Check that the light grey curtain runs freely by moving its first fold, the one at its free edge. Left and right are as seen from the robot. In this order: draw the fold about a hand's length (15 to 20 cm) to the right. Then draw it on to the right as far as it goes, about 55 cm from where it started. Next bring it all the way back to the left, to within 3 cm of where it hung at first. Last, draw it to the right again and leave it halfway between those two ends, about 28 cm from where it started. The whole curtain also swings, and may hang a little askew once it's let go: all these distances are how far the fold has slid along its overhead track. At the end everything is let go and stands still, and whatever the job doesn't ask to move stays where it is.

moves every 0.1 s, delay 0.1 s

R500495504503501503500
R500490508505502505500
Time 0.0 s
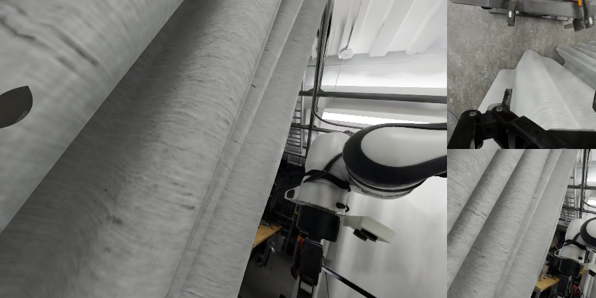C488 R557535336508600494447499415088e641446262

R500480516510505511500
R501471523514507515500
R502463530518509520500
R502459533521510522500
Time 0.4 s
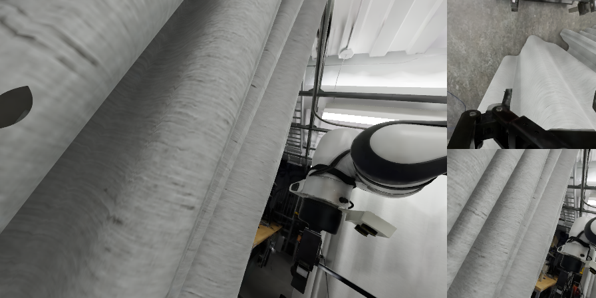C488 R555529341498600502445501417088e644448258

R501457535523511524500
R499457535523511524500
R496458536523511524500
R494459538522511523500
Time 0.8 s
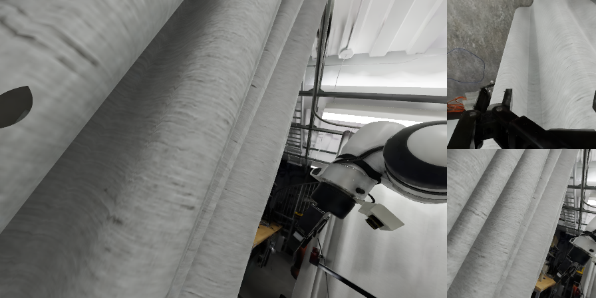C488 R552516353477594525436504423088e651454250

R491459540522511523500
R489459541522511523500
R489462540520510521500
R489466537518509519500
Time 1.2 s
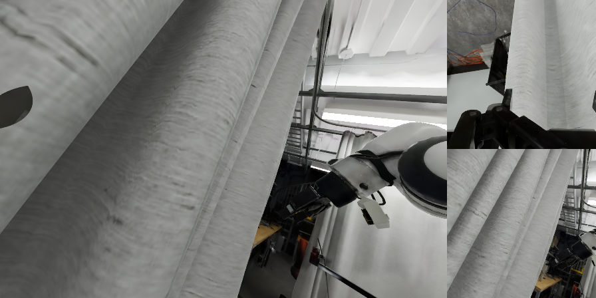C488 R548503365459578548428504431088e653458245

R490472532515508516500
R490477528512507513500
R493484521509506509500
R495489516507505506500
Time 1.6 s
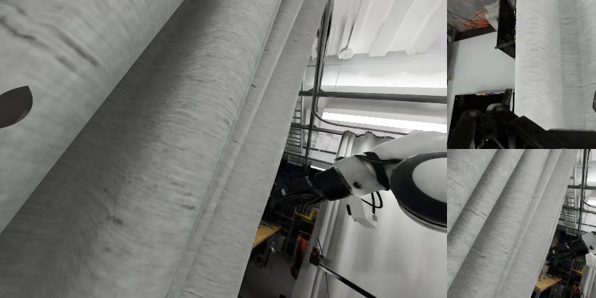C488 R544494373450562561423501436088e651456245

R498494511504504503500
R500497507503503501500
R501498505
R501498504
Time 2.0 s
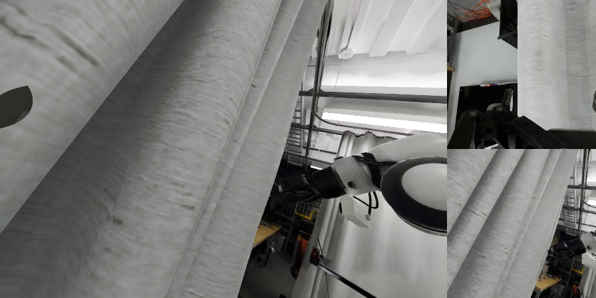C488 R543492376449558564422500438088e648455245

R502498504
R502498504
R502499503
R501500502
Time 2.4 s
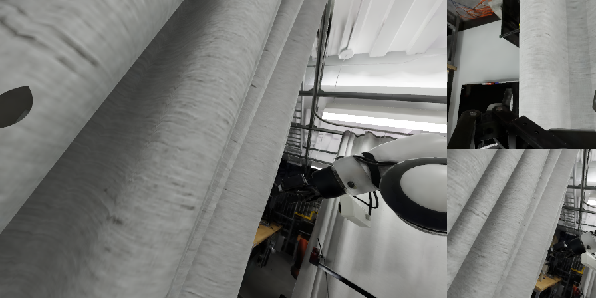C488 R543491376450557565421501439088e647455245

hold
hold
hold
hold
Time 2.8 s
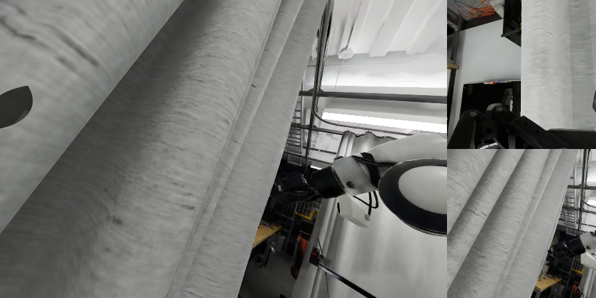C488 R543491377451557566420501439088e646454245

hold
R496500507502500502500
R492499514505500504500
R485501525506500505500
R480502534507500505500
R476503538505501504500
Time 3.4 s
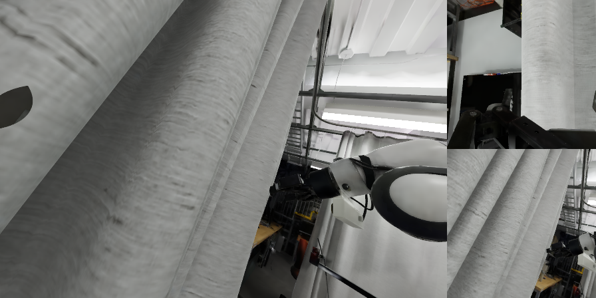C488 R541491380448551569420501439088e643452248

R474502540503501503500
R476499535
R478496531
R483495522500499500460
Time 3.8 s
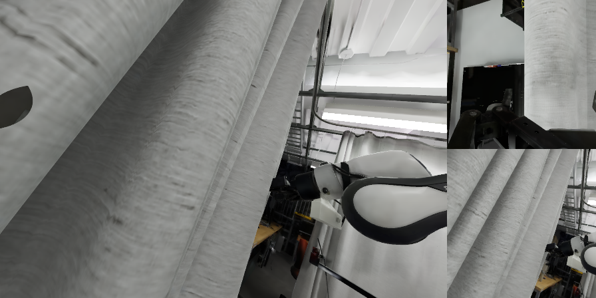C488 R536493389447546571420501440088e635446257

R486494515500498500460
R489494509500498500460
R490494504500498500460
R491495502500498500460
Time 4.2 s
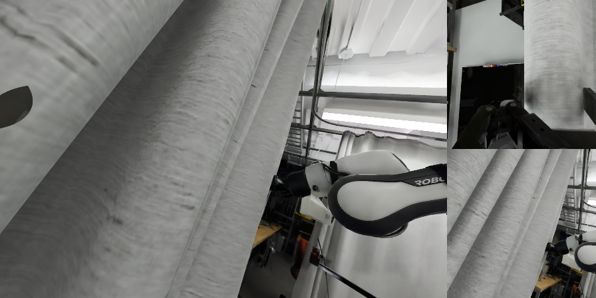C488 R532493392447546571420500440064e632444262

R492495500500498500460
R492495500500499500460
R493495501500499500460
R495498502500499500469
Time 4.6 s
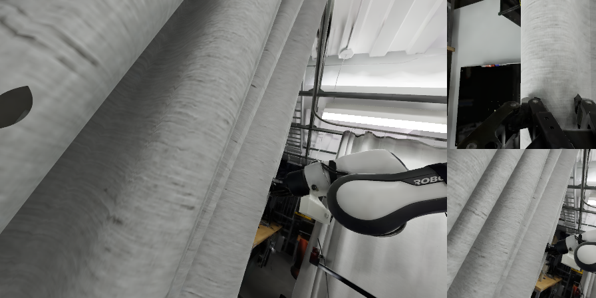C488 R531492392446546570421500439027e632444262

R498501503500499500478
R502508505500500500486
R504514506500500499487
R504514506499500499487
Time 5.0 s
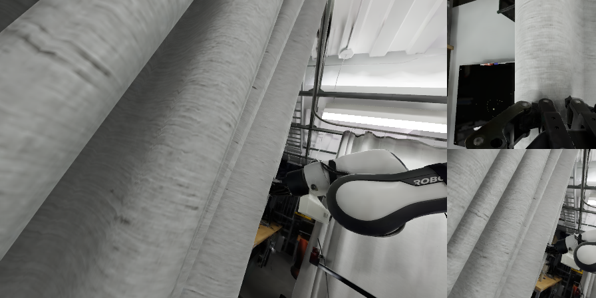C488 R530492392445545570421501439014e631444263

R505514505
R506514504
R507514504
R507514504
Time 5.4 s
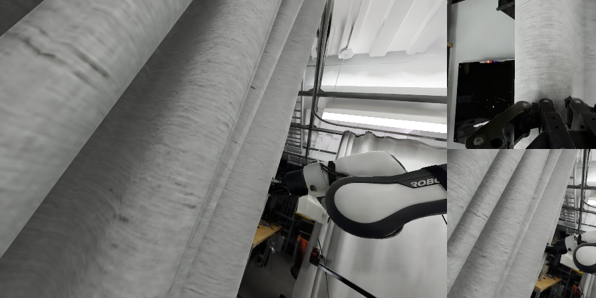C488 R530492392445544571421501438013e631443263

R507514504
R506514504
R506514504
R510515513498503498490
R514517523498505498490
R521518538498508498490
R526520551497510497490
R530523561496512497490
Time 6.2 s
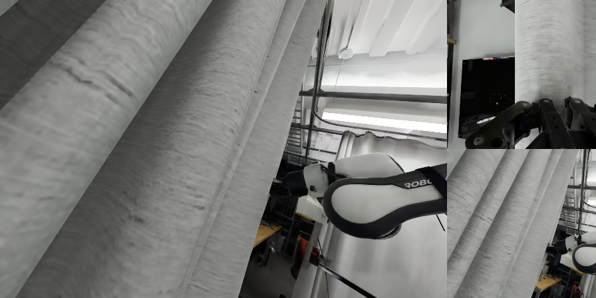C488 R532491396446542573420501441013e629443265

R532526566495512497490
R532529568494512497490
R532531568494512497490
R531531564494511497490
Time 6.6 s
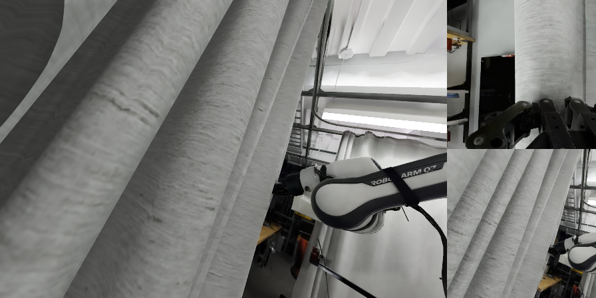C488 R540489411454540579414501449013e623441271

R529530560494510497490
R524529551494508497490
R520526543494507497490
R514523531494505497490
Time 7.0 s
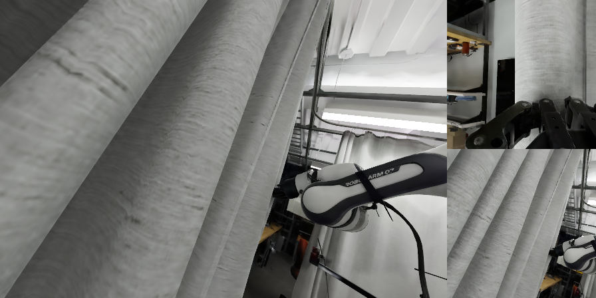C488 R547492425460542582410501456013e617441280

R510520521495503497490
R507518514495502497490
R505516510496502498490
R506516509496502498490
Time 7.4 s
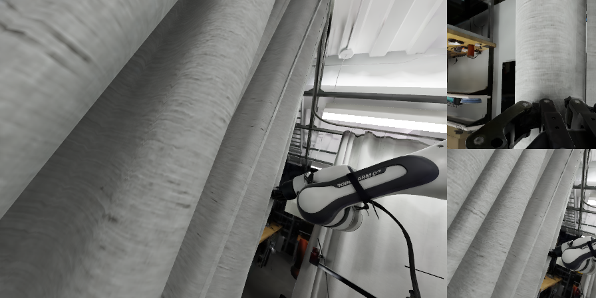C488 R548493430462542582409501458013e616441283

R506516509496502498490
R506515509496502498490
R506515509496502498490
R506515509496502498490
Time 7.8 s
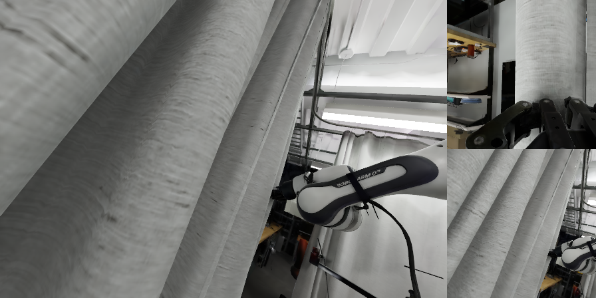C488 R548493430462542582409501458013e616441283

R506515509496501498490
R506515509496501498490
R506515509496501498490
R506515509496502497490
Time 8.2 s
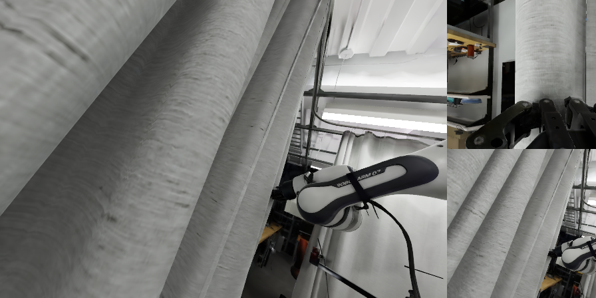C488 R548493430462542582409500458013e616441283

R506515509496502497490
R510514517496503497490
R514512525496504497490
R520511538496505498490
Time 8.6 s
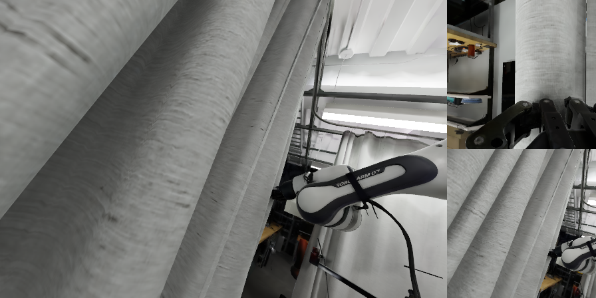C488 R548493430463542583409501458013e615441284

R525510549496507498490
R530511560495508497490
R532512567495509497490
R534514572495509498490
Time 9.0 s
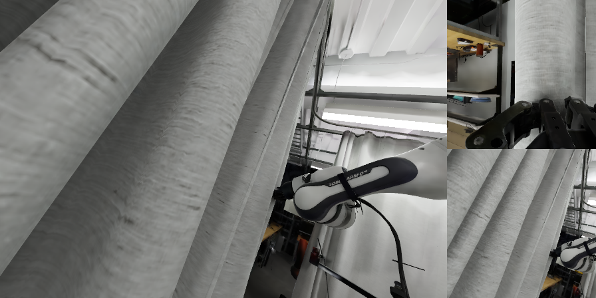C488 R554492440467542585407501463013e613441290

R534515574495509498490
R534516575495508498490
R533515574495508498490
R531514574495507498490
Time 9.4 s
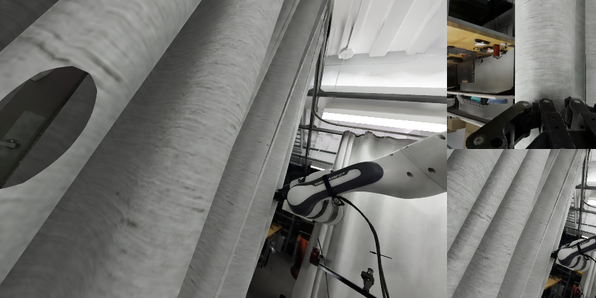C488 R564492458474542587404501472013e610444302

R530512573496506498490
R529510573496506499490
R529509574496506499490
R528508574497505499490
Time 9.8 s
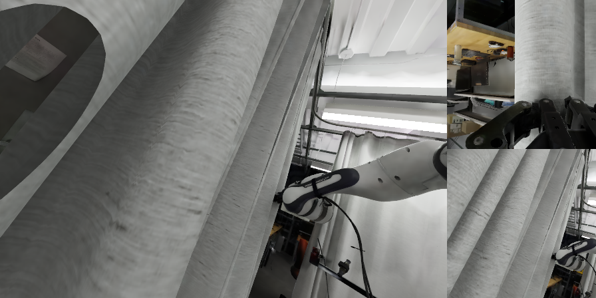C488 R573494476481543588402501478013e609449315

R528506574497505499490
R526505571497505499490
R525504567498504499490
R521503560498503499490
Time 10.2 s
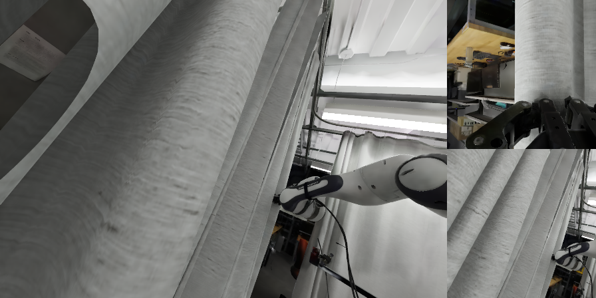C488 R582495493486544589401501484013e609457328

R517502553498502499490
R513501545498502499490
R510500538
R507499531
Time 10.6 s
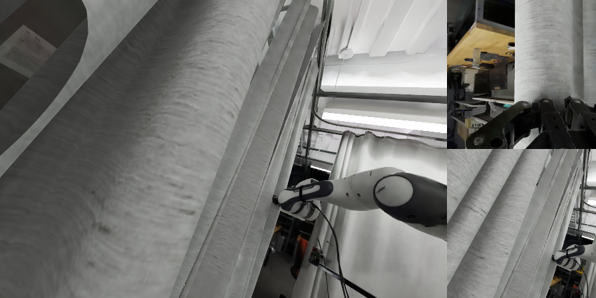C488 R588496506489545589401501488013e609465338

R505498526
R505502522498500499490
R506505519
R506508515
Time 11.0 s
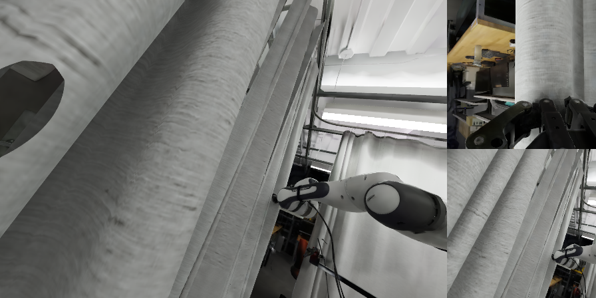C488 R588493511489544589401501488013e609470342

R507510512
R507512510497500499490
R507513509497500499490
R507514508497500499490
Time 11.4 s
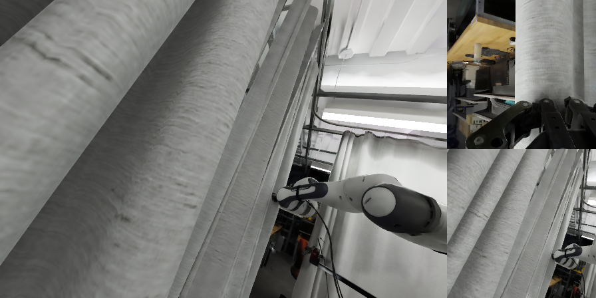C488 R588492513489543590401501488013e609471343

R507514508497500499490
R508514507496500499490
R507514507496500499490
R498497492496499499490
R489480477496498499490
R476463455496496499490
R464446434497494499490
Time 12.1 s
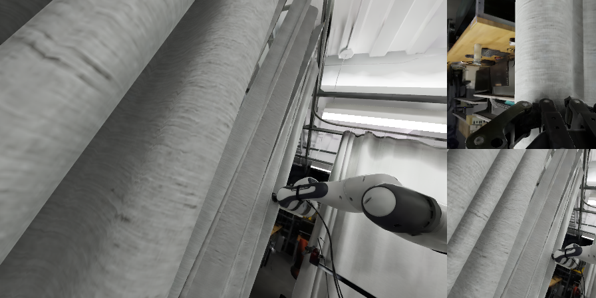C488 R588493512489544589401501488013e608470342

R455443419499492499490
R451443410500491500490
R452450406501491500490
R455459405502491501490
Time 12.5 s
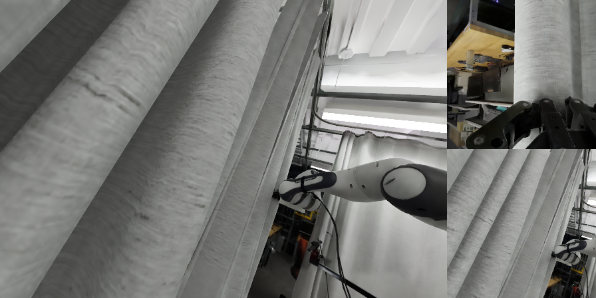C488 R579488497486548586401501483013e607459331

R458465406503491501490
R460469407503491501490
R459469408504491501490
R459467408504490502490
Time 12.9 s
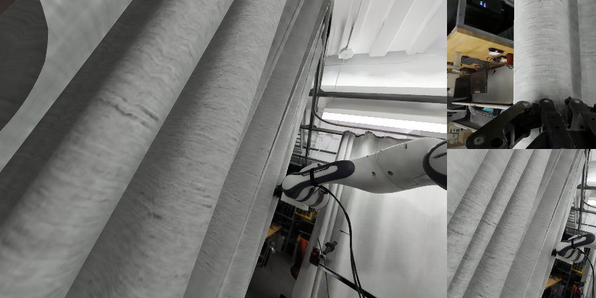C488 R569487477480550584403502476013e608449314

R458464409505490502490
R458461409505490503490
R458459410506489503490
R459458411506489503490
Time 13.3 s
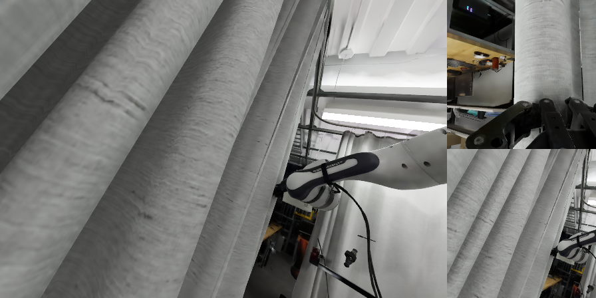C488 R560489457474551582405502469013e610443299

R459458412506489503490
R459458413506489504490
R460457413506488504490
R460457414507487504490
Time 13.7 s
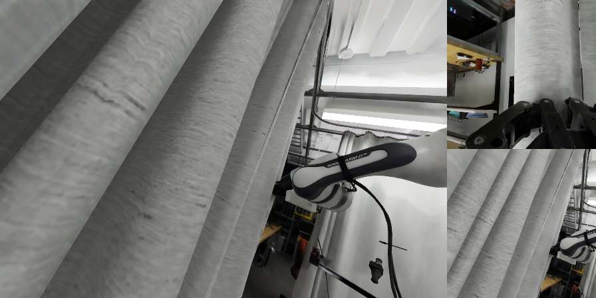C488 R550490436467552579408502460013e614441285

R460456414507487505490
R461456414507486505490
R463455419506487505490
R466454423506487505490
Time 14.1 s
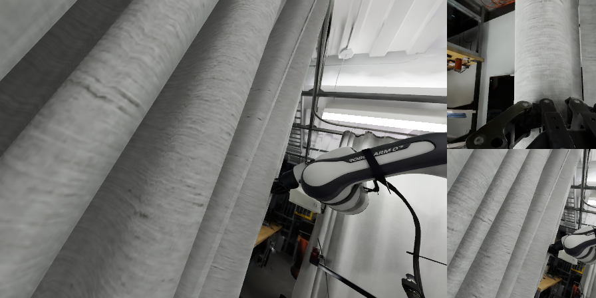C488 R540490416459553574413502451013e620441273

R470453432506488505490
R473452438506489505490
R476452447506490506490
R478452454506491506490
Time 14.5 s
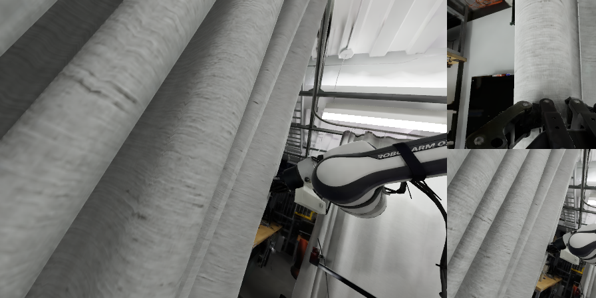C488 R534491401452553570418502443012e626442265

R480451461506492506490
R482451465506493506490
R483450470507494506490
R484450472507494506490
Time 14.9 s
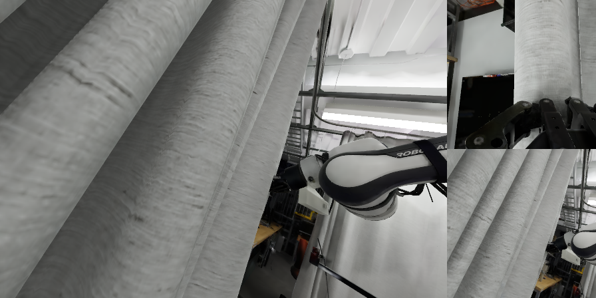C488 R531491394450554568420502440013e629443262

R485449476507494507490
R485449478507495507490
R486448480507495507490
R487447482507495507490
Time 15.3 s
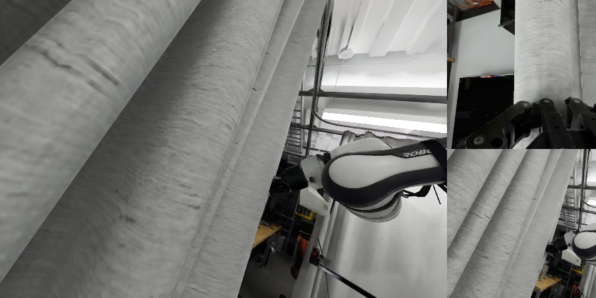C488 R530492392449554567421501439013e630444261

R487446483507495506490
R487446483507496506490
R487446483507496506490
R487446483507496506490
R496467498507499506490
R504487512508502506490
R515510532508506506490
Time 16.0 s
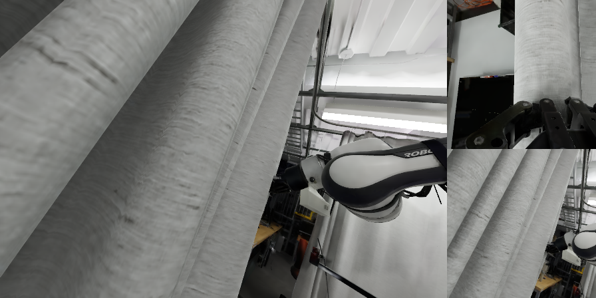C488 R530492392449553567421501439012e629444261

R525533550506509505490
R531542561502511502490
R537552567498512499490
R538560569494512496490
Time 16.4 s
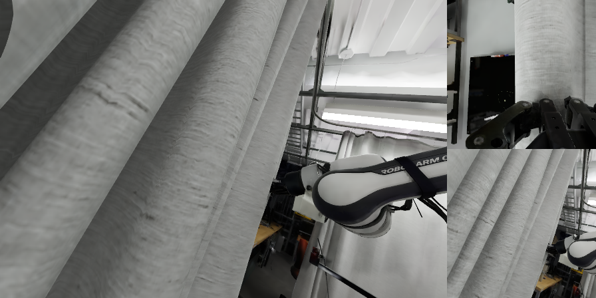C488 R535490403449540576417501444013e625442268

R538564569492512495490
R535562565493511494490
R531556561494510494490
R525547551495507495490
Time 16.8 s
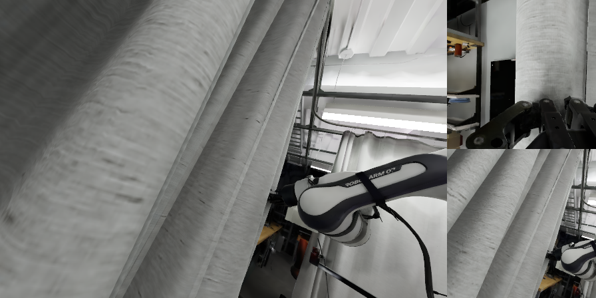C488 R544499419457541581411499454013e619441281

R520538543495506495490
R513528530496503496490
R507521520497502496490
R503516512497500496490
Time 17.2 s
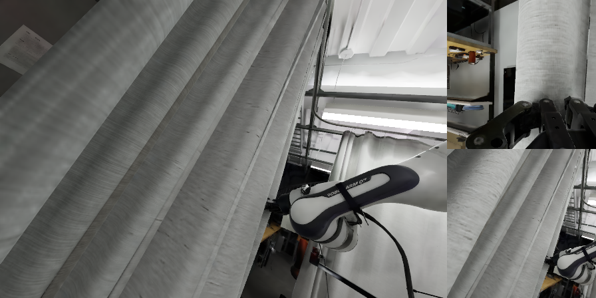C488 R550506429463543582409499459013e614441289

R501515508497500496490
R502515507497500496490
R502515507497500496490
R502515507497500496490
R502515507497500496490
R501510504497500496540
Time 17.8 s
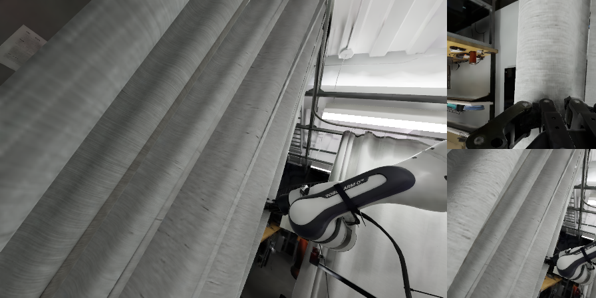C488 R550507430463543582409499459013e614441290

R501505502497500496540
R501502501497499496540
R498494498499499497540
R498491496499498498540
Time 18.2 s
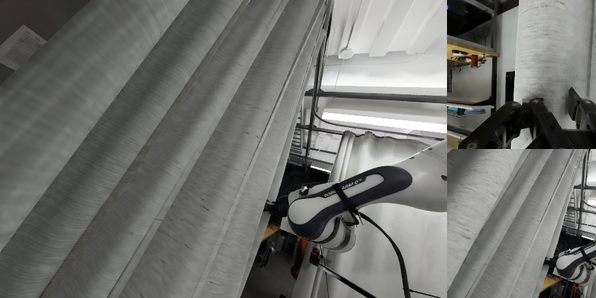C488 R551509431464545582408500460035e613441291

R499491494499498498540
R502491487498499498540
R506491479497499497532
R514492467495499497524
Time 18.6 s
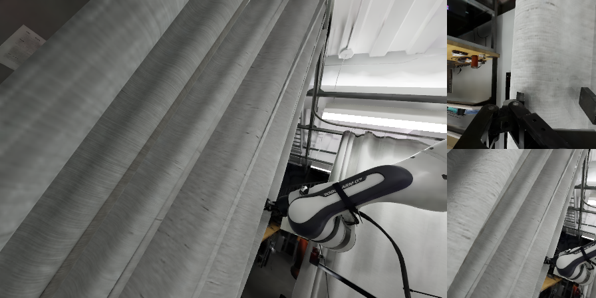C488 R551509430465546582408500460069e614441289

R520492457495499496515
R526492451494499496507
R530492448494500496500
R527492453495500496500
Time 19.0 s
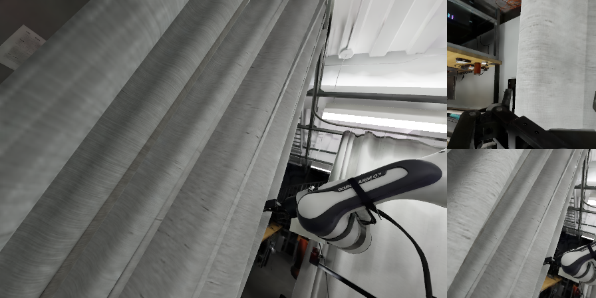C488 R556509422466550580408500461088e617441280

R524493459496500497500
R517494468497500497500
R512495476497499498500
R507495483
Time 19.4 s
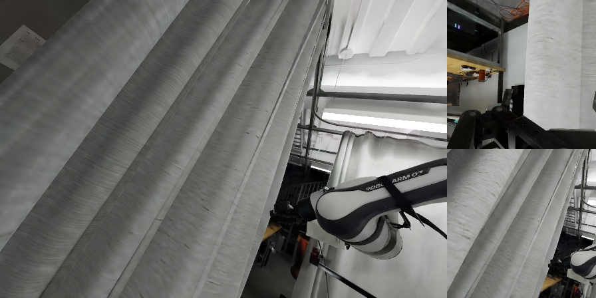C488 R563508413469554578407500463088e621442268

R503495489
R502495492
R501495494
R501495494
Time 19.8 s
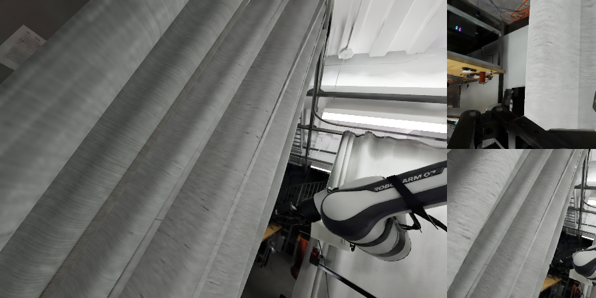C488 R564508411469554578407500463088e623442264

R501495495
R500494495
R499495496
R498497497
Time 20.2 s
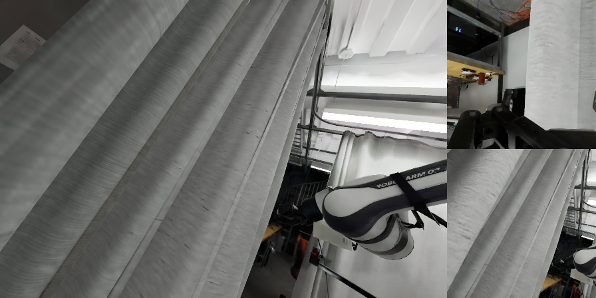C488 R565507410469555577407501462088e623443263

R497500499
R497502500
R497502500
R498502501
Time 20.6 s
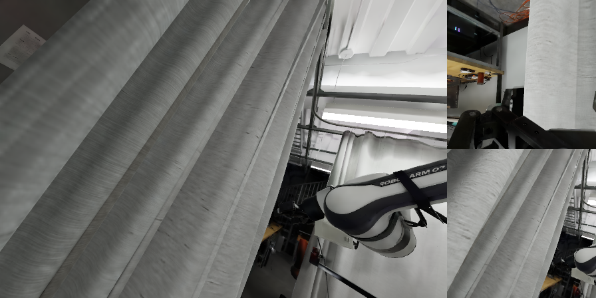C488 R565506409468555577408501461088e624443262

R499501501
hold
hold
hold
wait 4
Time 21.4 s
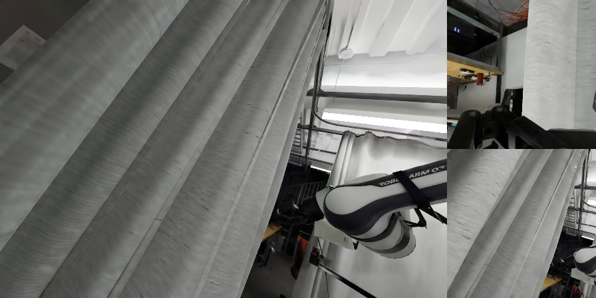C488 R564507409468556577408501461088e624443262

hold
hold
hold
hold
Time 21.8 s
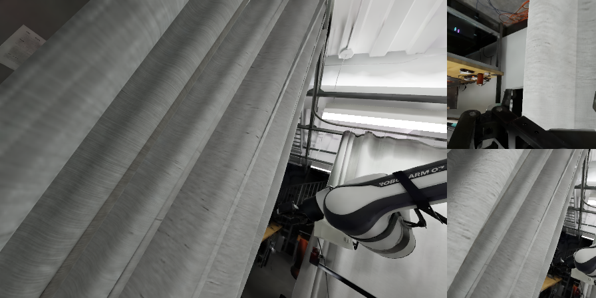C488 R564507409468556577408501461088e624443262

hold
hold
hold
hold
